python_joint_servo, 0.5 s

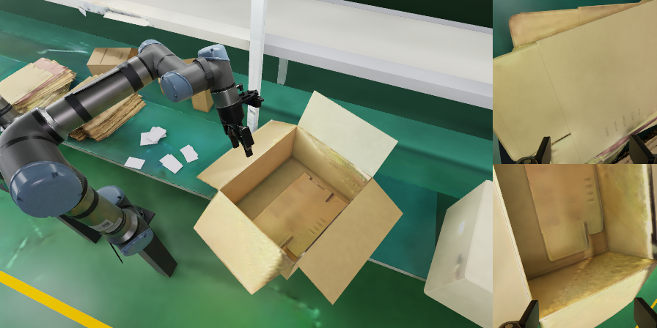R joints -116 -82 -92 -100 62 10, 262 -693 384, -27 -39 -88, -51 -72 47, 87. L joints -8 -113 -82 -101 69 26, 298 768 193, 30 -45 -84, 79 -37 48, 75. Camera -237 -911 1115, 52 22 -83, 38 -92 0
right.servo_j([-2.023, -1.440, -1.607, -1.748, 1.090, 0.177])
right.gripper.move(0.087)
left.servo_j([-0.131, -1.964, -1.438, -1.760, 1.203, 0.452])
left.gripper.move(0.075)

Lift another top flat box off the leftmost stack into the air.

right.gripper.move(0.088)
left.servo_j([0.120, -2.412, -1.120, -2.246, 0.980, 1.107])
